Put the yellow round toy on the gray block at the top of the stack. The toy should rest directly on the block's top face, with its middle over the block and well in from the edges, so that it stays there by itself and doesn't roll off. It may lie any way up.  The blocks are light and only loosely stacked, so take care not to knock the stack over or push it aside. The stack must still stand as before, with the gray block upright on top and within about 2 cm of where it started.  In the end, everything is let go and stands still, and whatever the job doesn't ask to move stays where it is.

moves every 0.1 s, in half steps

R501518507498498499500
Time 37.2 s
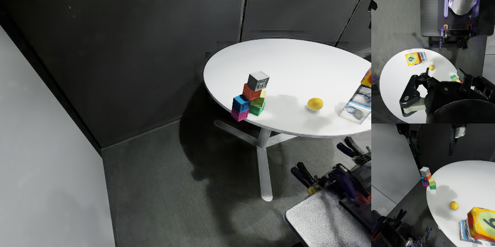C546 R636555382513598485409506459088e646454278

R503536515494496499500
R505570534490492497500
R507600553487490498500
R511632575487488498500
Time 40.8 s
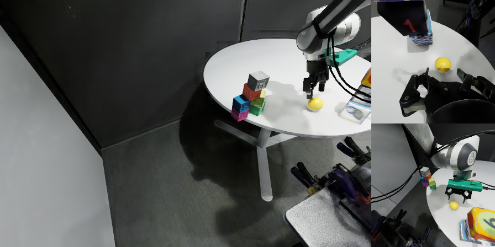C546 R641639413521593469417500444088e630497345

R508544479
R506530483
R505522485
R507516486
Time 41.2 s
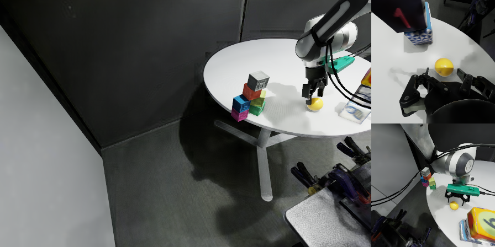C546 R642645411521593469418500443088e629500346

R507516486
R506516483
R506518483
R505516485
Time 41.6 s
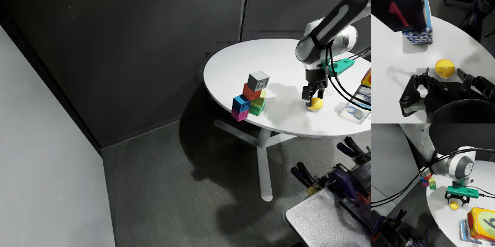C546 R642647411521593469418500443088e629501347

R505510487
R504504488
R503500490
R501498489
R501498489
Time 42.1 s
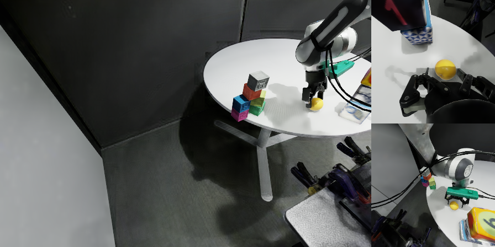C546 R643649410521593469418500443088e629501347

R501498489
R500496491
R501494494
R499492497
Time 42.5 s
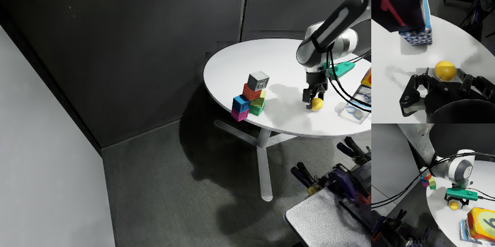C546 R643649409521593469417500444088e630501347

R498490499
R498492499
R498494499
hold
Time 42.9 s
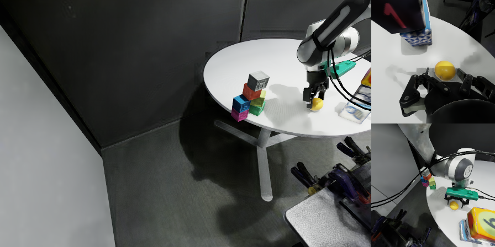C546 R643648409521593469417500444088e630500347

hold
hold
hold
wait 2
R500502500498500499460
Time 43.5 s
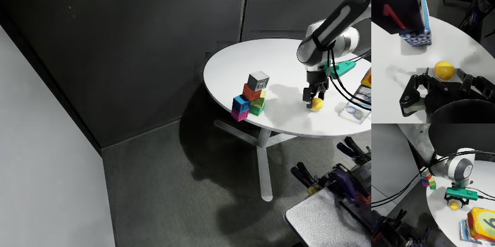C546 R643648409521593469417500444087e630500347

R500500500498500499460
R502500501498500499460
R502500501498500499460
R502500501498500499460
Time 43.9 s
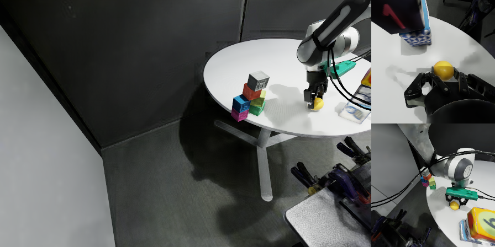C546 R643648409521593469417500444061e630500347

R502500501498500499460
R498492504498500499460
R496482507498500499460
R487458513
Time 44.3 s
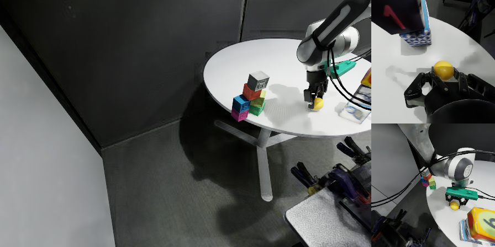C546 R643647409521593469417500444061e630499346

R478436520
R461404523
R450382524
R427364519
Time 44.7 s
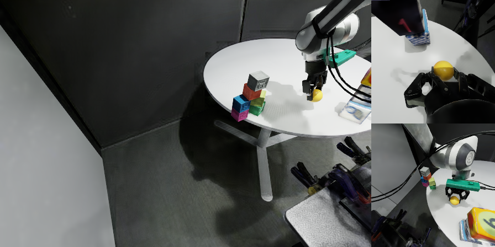C546 R638636412520593468417499445061e629495343

R412354514
R397356508
R389360502
R383368497
